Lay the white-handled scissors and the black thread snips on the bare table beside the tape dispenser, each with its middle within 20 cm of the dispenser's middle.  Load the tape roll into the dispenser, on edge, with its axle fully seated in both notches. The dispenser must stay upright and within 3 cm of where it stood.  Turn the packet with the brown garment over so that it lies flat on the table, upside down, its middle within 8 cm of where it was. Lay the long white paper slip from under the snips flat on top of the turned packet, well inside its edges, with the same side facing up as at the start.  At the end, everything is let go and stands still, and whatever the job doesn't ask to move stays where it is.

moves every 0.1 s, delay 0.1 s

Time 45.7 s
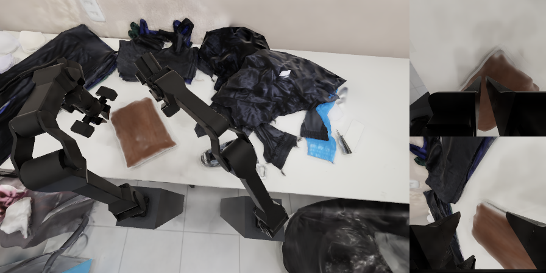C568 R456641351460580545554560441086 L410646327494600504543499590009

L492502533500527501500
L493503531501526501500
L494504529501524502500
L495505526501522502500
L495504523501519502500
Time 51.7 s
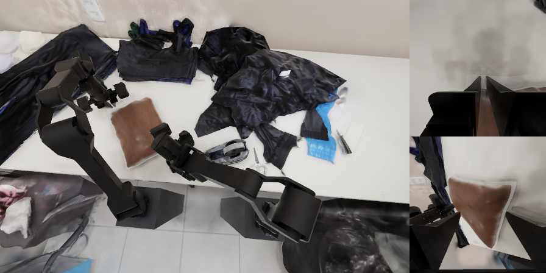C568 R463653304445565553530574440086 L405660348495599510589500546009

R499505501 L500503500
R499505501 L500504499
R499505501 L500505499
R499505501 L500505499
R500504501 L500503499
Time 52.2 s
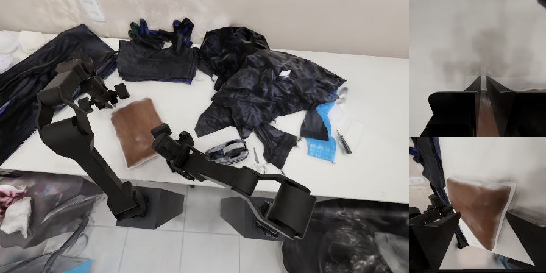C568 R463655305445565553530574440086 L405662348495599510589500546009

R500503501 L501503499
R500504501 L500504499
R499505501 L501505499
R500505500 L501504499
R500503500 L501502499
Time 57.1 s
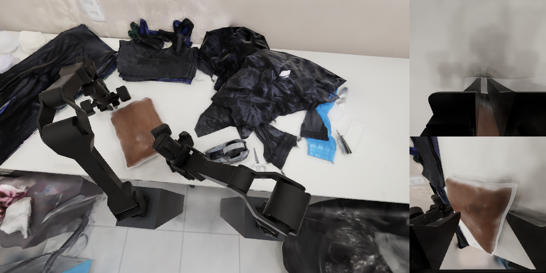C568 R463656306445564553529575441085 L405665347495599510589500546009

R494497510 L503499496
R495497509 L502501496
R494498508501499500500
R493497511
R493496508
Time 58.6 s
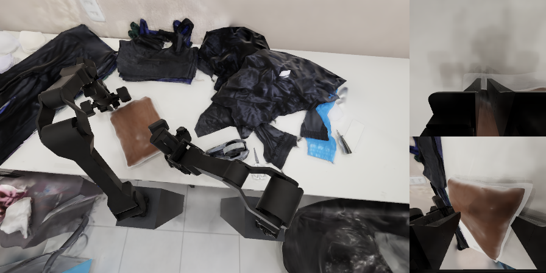C568 R460655310444562556530577444085 L405664346494599510588500547009

R497480499516500509500
R498482499516501509500
R497481499517501510500
R497483499515500509500
R497485500514500508500
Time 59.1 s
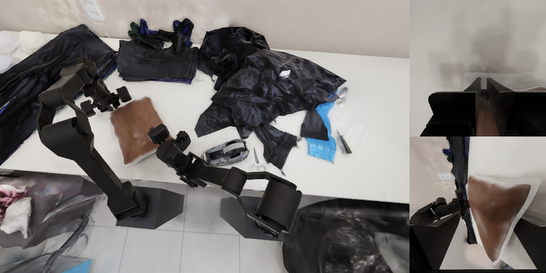C568 R459647309437536569517593467086 L405664346494599510588500547009

R494487503510500506500
R492489505507501504500
R489491507505500503500
R487492508503500503500
R491495505
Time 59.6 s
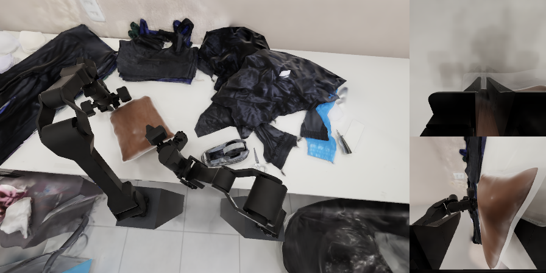C568 R455643312435521573510598481086 L405664346494599510588500547009

R492496506
R490496507
R493498505501500501484
R497501501501500500484
R500501500500500500478 L499494501
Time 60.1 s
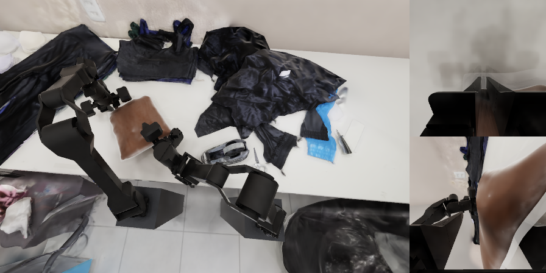C568 R452644314435521573510598481062 L405664346494599510588500547009

R500499500501500501492 L497488502
R499498500501500501490 L498486504
R499498500500500501507 L498486504
R499498500 L499487503
R500499500 L499489502
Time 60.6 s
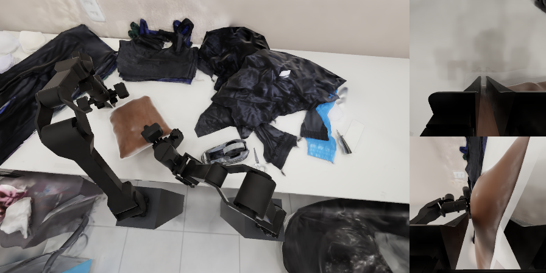C568 R452645314435521573510598481053 L405658348495599509588500547009

R499498500 L499491502
R500498500501500501460 L499491503
R499497499501500501460 L499492502
R499497499500500500460 L499493502
R499496501500500501462 L499493502
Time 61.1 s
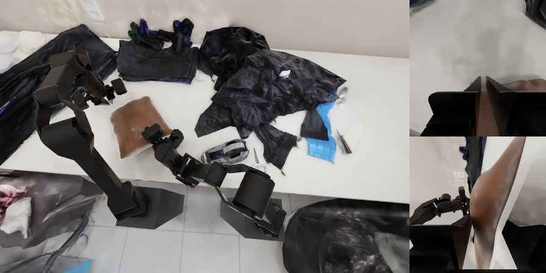C568 R452645314435521573510598481038 L404654348495599509588500547009

R500497501501500501463 L499494502
R500499500501500500463 L499495501
L499496501
L499496502
L499495501
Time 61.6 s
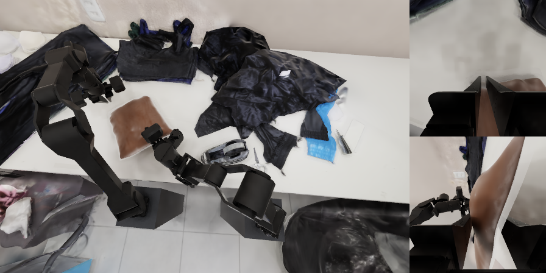C568 R452645314435521573510598481037 L404651349495599509588500547009

L499495502
L499496502
L499495502
L499496501
L499495501
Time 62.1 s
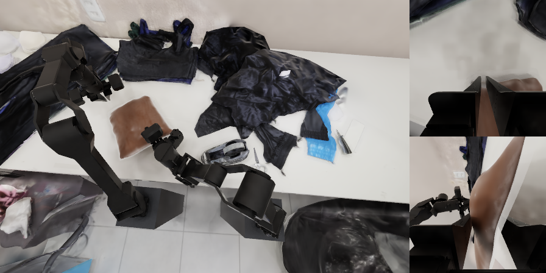C568 R452645314435521573510598481037 L404649350495599509588500547009

L500495502
L500495502
L499497501
hold
hold
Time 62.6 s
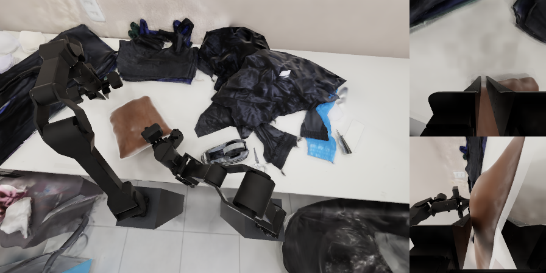C568 R452645314435521573510598481037 L403647350495599509588500547009

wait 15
L497497497501499500500
L486489488502496501500
L473479474504492502500
L461469460505488503500
L456462446507485504500
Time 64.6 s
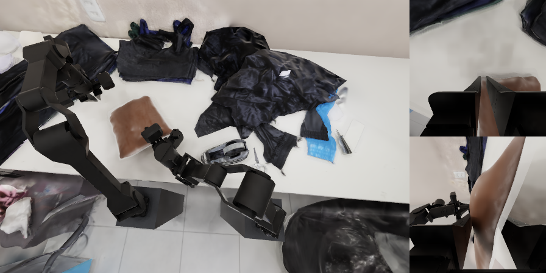C568 R452645314435521573510598481037 L396641344493599513584499554009

L456459434508483505500
L461460422507480506500
L468462416507479507500
L479466413507479509500
L490471414506479509500
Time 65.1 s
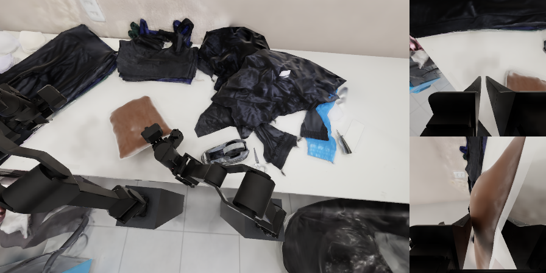C568 R452645314435521573510598481037 L376619303474594521560499580009

L499477419505480509500
L506483428504481509500
L511489439503483508500
L513493452502486507500
L511496465501490505500
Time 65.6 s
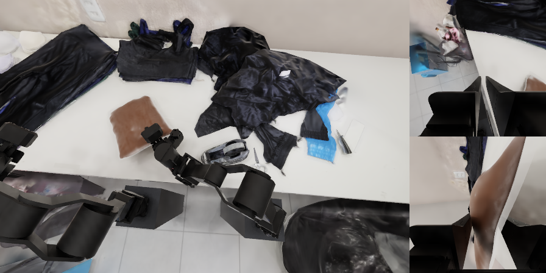C568 R452645314435521573510598481037 L378611272456588517534499594009

L507498480500494503500
L503500492
hold
hold
hold
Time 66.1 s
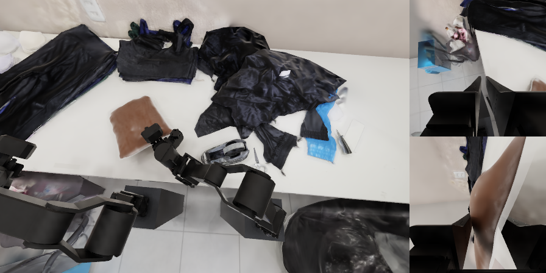C568 R452645314435521573510598481037 L380610264452587514528500596009

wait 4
R499494499501498501490
R498488498501495501490
R498485497502493501490
R498485498503493501490
R499492498502496501490
R498490498502496501490
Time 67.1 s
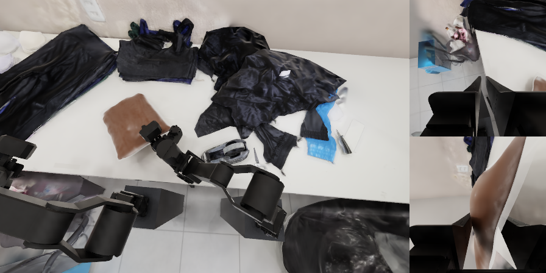C568 R451639313429517568510598485037 L380610264452587514528500596009

R499488499502495501490
R498485498502493501490
R498485497503493501490
R499486498503494501490
R499488498502495501490
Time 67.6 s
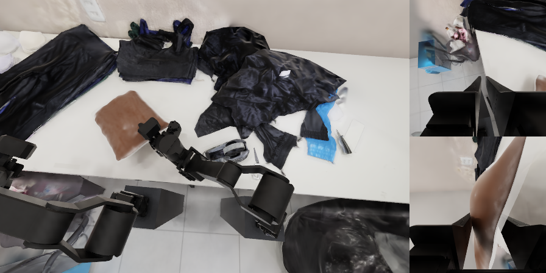C568 R450632312422513561509599490037 L380610264452587514528500596009

R498487498502494501490
R497485497502493501490
R498485498502493501490
R498485498503494502490
R498485497503494502490
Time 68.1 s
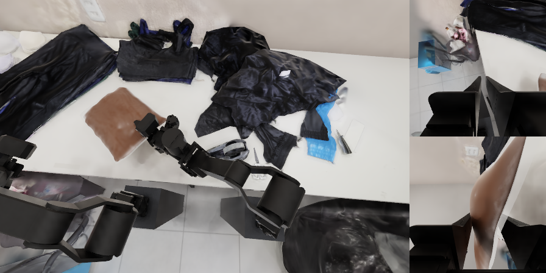C568 R448626311416510553507600493037 L380610264452587514528500596009

R498486497503494501490
R499485498503493501490
R499490499502496501490
R499496499520498490490
R499500499540498480490
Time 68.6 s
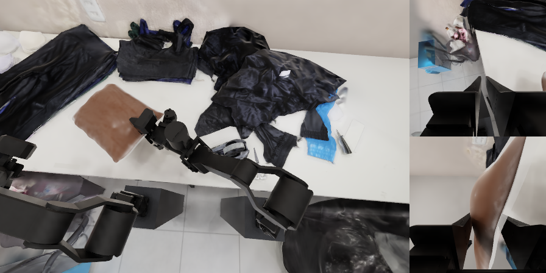C568 R448619310411506546507600501037 L380610264452587514528500596009

R500500501551498474490
R500499501551499475490
R500500500550499475490
R501500500550498475490
R501500501550498475490
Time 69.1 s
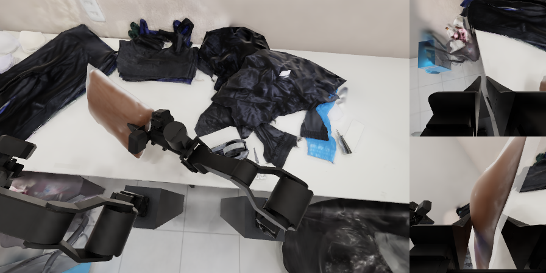C568 R447619310411506546543547577037 L380610264452587514528500596009

R500499500550498475490
R500500500550499475490
R500499500550499475490
R500501500550498474490
R500501500551498474490
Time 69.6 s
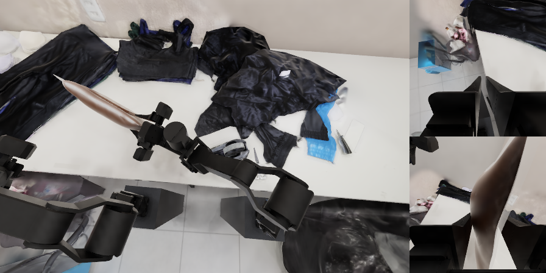C568 R447619310411507545537453580037 L380610264452587514528500596009

R500500500551498475490
R501499500550499475490
R500501500550498475490
R500501500550498475490
R499506499529499483490
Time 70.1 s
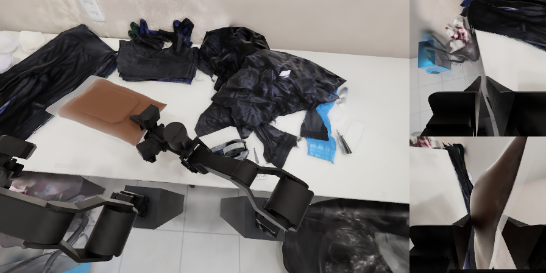C568 R447619310411507546503402520037 L380610264452587514528500596009

R498513499508500491490
R498516499497500496490
R498517500498500496490
R498512500499500497490
R499512499498500497490
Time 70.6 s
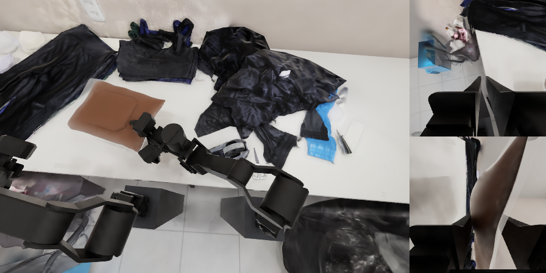C568 R447625310412512545489401505037 L380610264452587514528500596009

R499513499498500497490
R498516499498500496490
R497516499498500495490
R498515499498500496490
R498515499498500496490
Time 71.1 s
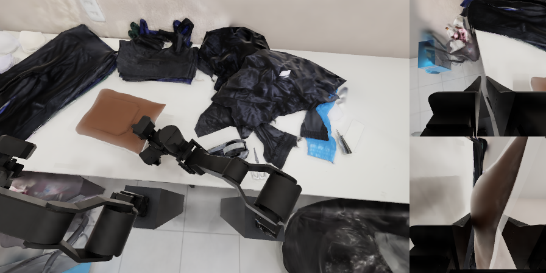C568 R446633309413520545482402509037 L380610264452587514528500596009

R498511500499500497490
R498511499499500497490
R498514499498500496490
R498516499498500496490
R498516499498500496490
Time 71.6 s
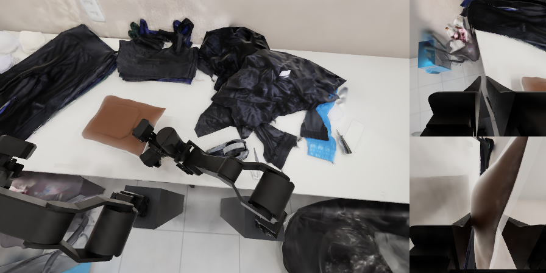C568 R445640308414527544476404512037 L380610264452587514528500596009

R498515499498500496490
R498514499498500496490
R498517499498500495490
R499510500499500497490
R497507502497500494524
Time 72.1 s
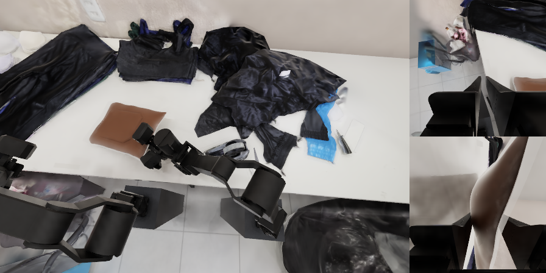C568 R444647308416534543469406515037 L380610264452587514528500596009

R494506503495500490524
R493510503494500488540
R495515503494500487524
R498512501496500492512
R505507497498500496500
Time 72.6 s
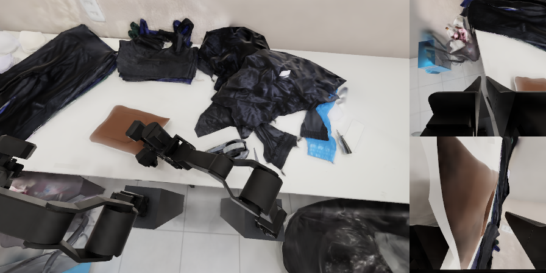C568 R442650309423551539454414522084 L380610264452587514528500596009

R512505495
R514504493
R514505493499500498500
R514504493
R514504493
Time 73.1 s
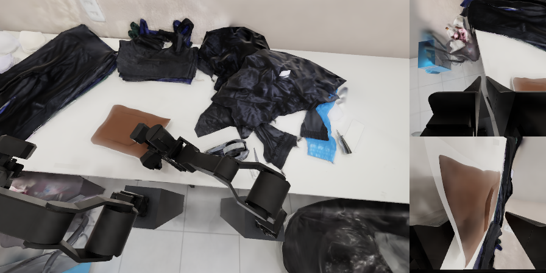C568 R447651306424552539453414523084 L380610264452587514528500596009

R514504493499500498500
R511498494498500497500
R509492495498500496500
R509491496498500496500
R509491496498500496500
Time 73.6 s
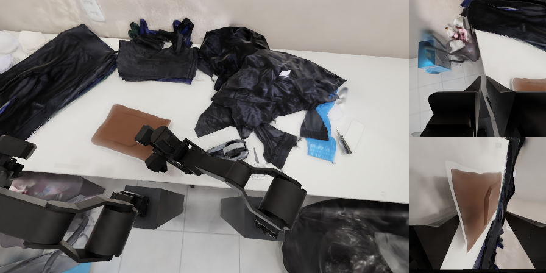C568 R452648303426555538451416524084 L380610264452587514528500596009

R509490496498500497500
R509490496498500497500
R508490496498500496500
R506495497499500497500
R504495498499500498472
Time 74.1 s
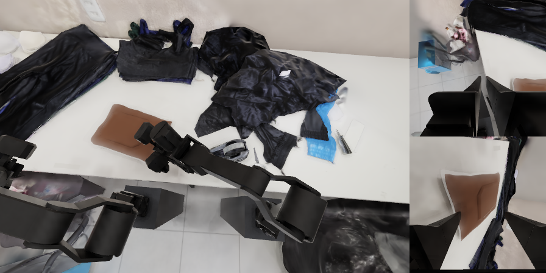C568 R455642302428559537447419526084 L380610264452587514528500596009

R503492498499500498472
R503488499499500498486
R502487498499500498508
R503488498
R502488498499500498500
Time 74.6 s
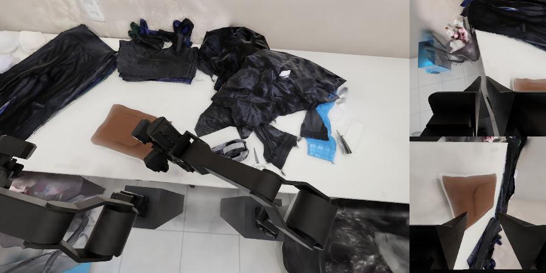C568 R456635301430561537445421527055 L380610264452587514528500596009

R502488499499500497500
R502492499
R502492499499500499480
R501490499499500499480
R501488500499500499490
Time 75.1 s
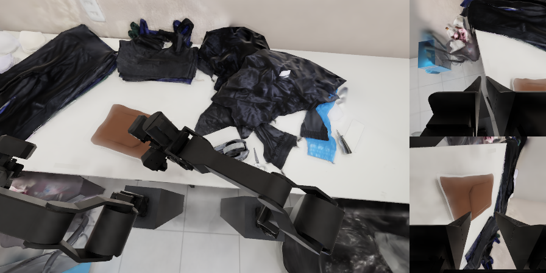C568 R457629301431563536444422528026 L380610264452587514528500596009

R501493499499500499509
hold
R501503500
R501504500
R501504499
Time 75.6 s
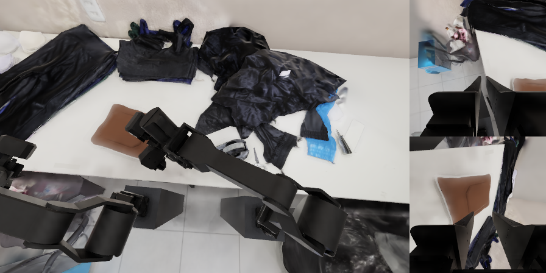C568 R457626301431563536444422528034 L380610264452587514528500596009

R501502499
hold
hold
R507501507499502500500
R523502524497509498500
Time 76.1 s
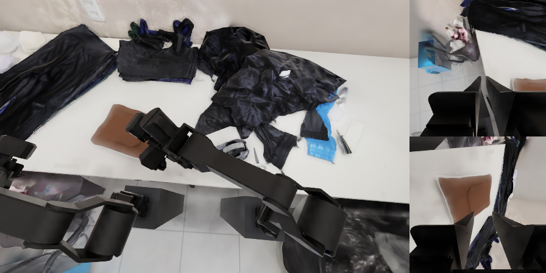C568 R458627301432564536443423529034 L380610264452587514528500596009

R547504544494518496500
R570503556490526495500
R588503558488531495500
R597502551487533496500
R598502539487533497500
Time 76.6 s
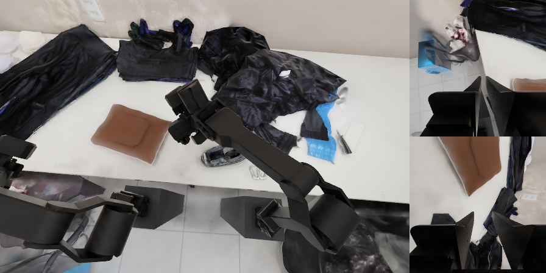C568 R489629324453574548455433559034 L380610264452587514528500596009

R589500526488530498500
R571500514491524499500
R544499506494515499500
R517500501498506500500
R503499500
